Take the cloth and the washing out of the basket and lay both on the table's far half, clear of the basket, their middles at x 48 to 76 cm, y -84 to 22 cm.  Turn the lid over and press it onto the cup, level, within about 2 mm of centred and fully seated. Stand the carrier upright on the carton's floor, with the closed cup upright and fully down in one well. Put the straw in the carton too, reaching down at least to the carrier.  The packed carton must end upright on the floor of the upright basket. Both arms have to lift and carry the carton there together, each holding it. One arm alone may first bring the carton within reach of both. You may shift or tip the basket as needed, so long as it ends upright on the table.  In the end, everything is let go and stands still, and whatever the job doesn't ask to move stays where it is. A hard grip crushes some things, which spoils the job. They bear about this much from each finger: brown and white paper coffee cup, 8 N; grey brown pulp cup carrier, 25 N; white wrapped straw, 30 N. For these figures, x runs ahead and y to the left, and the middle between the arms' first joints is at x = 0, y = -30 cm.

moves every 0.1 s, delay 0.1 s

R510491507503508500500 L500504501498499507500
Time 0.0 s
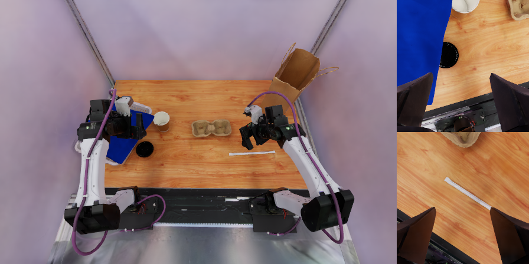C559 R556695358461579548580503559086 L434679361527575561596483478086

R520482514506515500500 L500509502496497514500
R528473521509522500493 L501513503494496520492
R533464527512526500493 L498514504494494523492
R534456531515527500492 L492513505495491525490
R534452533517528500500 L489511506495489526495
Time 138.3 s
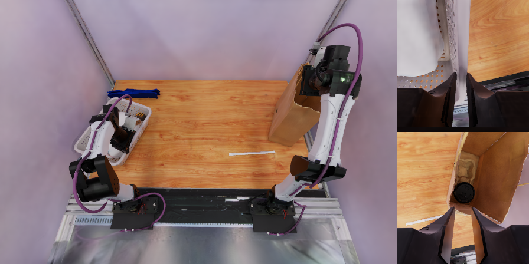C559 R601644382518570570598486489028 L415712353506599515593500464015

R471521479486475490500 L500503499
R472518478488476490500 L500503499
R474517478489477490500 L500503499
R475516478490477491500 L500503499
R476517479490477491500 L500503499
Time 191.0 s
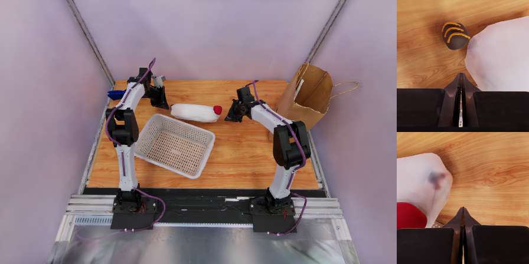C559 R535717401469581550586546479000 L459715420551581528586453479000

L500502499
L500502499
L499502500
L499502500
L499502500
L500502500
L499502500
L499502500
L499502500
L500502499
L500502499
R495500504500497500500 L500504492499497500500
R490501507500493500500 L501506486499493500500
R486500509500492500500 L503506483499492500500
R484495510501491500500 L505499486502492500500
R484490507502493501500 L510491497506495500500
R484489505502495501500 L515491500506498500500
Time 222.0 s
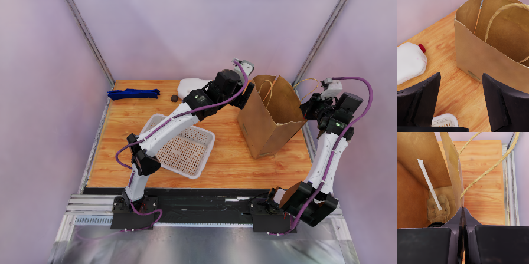C559 R604662379487539591599509510002 L542647385559537572577501436063

R461497478501471497499
R461498477500471498499
R471499480500478498499
R474499482500479498499
R477499484501481498499
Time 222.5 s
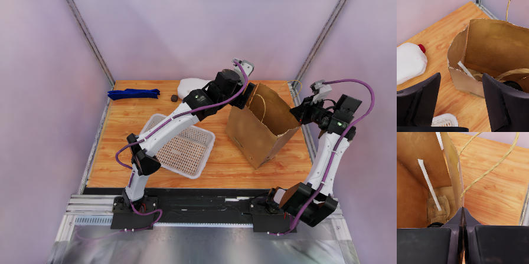C559 R593662374461538584592507539002 L542647385559537572577501436063

R478500484500481499499
R483500487500486499499
R485500487500487499499
R486501488500489499499
R486501488500489499499
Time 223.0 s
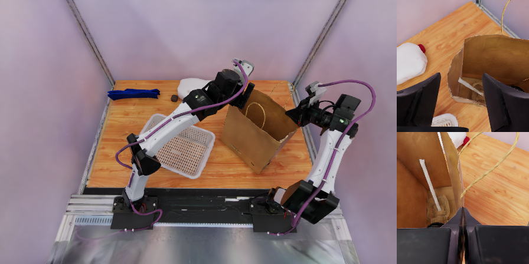C559 R588662371448538577584506554002 L542647385559537572577501436063

R486501489500489499499
R487501489500489500499
R487502489499489500499
R489502490499491500499
R491502491499494500499
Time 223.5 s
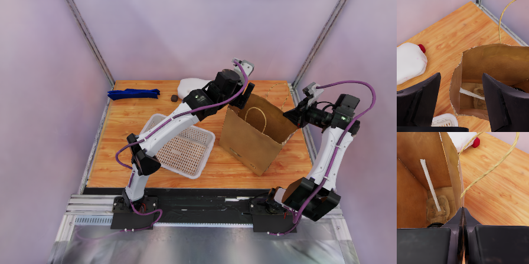C559 R585662369441537572578505562002 L542647385559537572577501436063

R493502492498496500499
R494502493498497500499
R495502493498497500499
R495502494498498500499
R496502494
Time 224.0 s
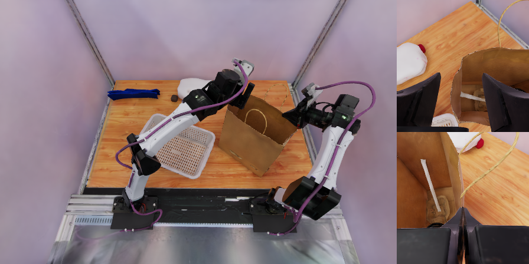C559 R584662368439537570576504565002 L542647385559537572577501436063

R497502496
R498502496
R499502497
R500502498
R500502499
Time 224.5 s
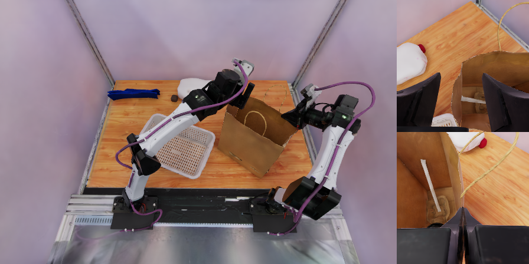C559 R583662367438537569575504566002 L542647385559537572577501436063

hold
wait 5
L503513506
L506523511
L506524510
L504516509
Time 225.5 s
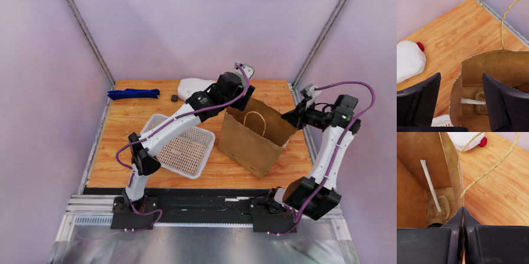C559 R583662367438538569575505566002 L543651386558539571577501436063

L504506508503500496500
L504506506503501496500
L501501504503501496500
L499494503503501496500
L498489501504500495500
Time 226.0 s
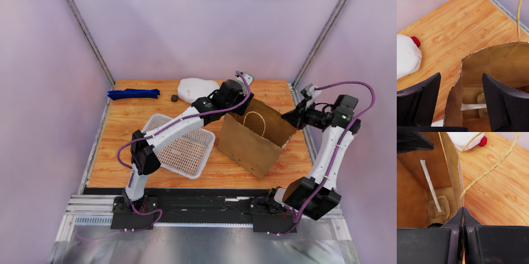C559 R583662367438538569576505565002 L544664389557542571577502437063

L497487500504500495500
L496488499503500496500
L495489498503500497500
L495493497502500498500
L494495497
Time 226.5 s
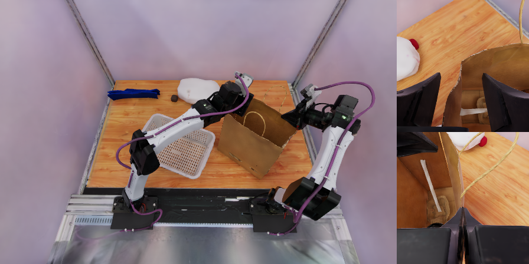C559 R583662367438538569576505565002 L545665390558539571577501437063

L494495497
L494496497
L494496497500500501460
L494496497500500501460
L494496497500500501460
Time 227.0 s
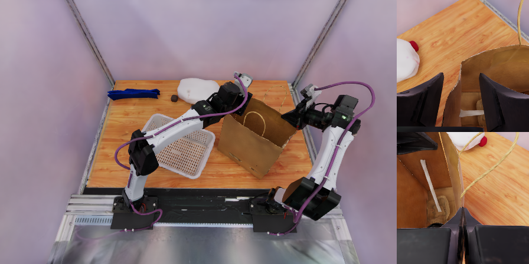C559 R583662367438538569576506565002 L545665390559537572577500437045

L494497496500501501465
L495497496500501501465
L496497496500501501465
L498497497
L499497498
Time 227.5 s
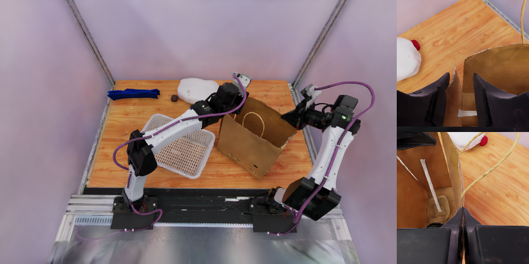C559 R583662367438538569576507565002 L544665390558537572578500437036

L498497498
L499497498
R501500502 L499497498
R502500502 L500496499
R502500502 L501496499
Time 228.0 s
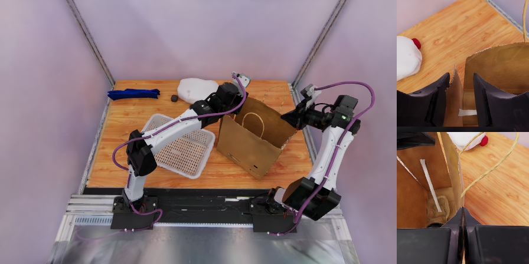C559 R583662367438538569576507565002 L543665390558538572578501437036

R502500502 L501496500
R502500502 L501496500
R502500502 L501496500
R502500502 L501496500
R502500502 L502496500
R502500502 L501496500
R501500502 L501496500
R501499502 L501496500
R502499502 L501496500
R501500501 L501496500
R501500502 L501496500
R502500502 L501496500
R502500502 L501496500
R501500501 L501496500
R501500502 L501497500
R502499502 L501497501
R502500502 L501497500
R501500501 L501497500
R502499502 L501497500501500499529
R502500502 L501497501500500499529
R502500502 L501497501500500499528
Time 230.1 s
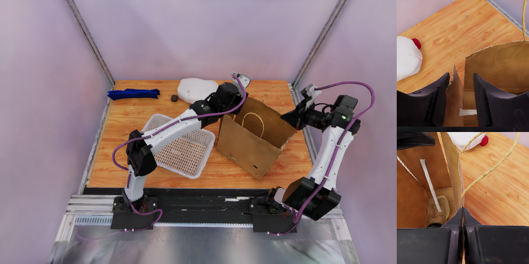C559 R582662366438538568576507565002 L543664389559538571577502436048

R502499502 L499503503499497499500
R502499502 L500511505497496500500
R502499502 L500514505497496501500
R502499502 L500515504497496501500
R502499502 L497497500497496502500
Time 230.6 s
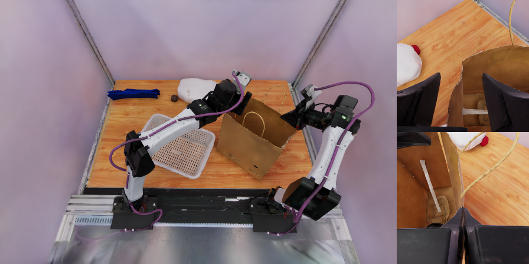C559 R582662367438538568576507565002 L544660389562535571575501434063

R502499502 L495480496497497502500
R502499502 L493463492498498502500
R502499501 L491457487498499503500
R502499502 L493480487496499505500
R502499502 L497507490494500508500
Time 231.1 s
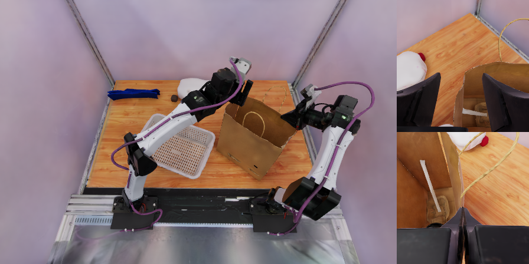C559 R582662367438538568576507565002 L542645388561529573577499436063

R502499502 L500531493492500510500
R502499502 L502537497493500510500
R502499502 L503528498495500508500
R502499501 L503522497496500506500
R502500501 L503519498497500505500
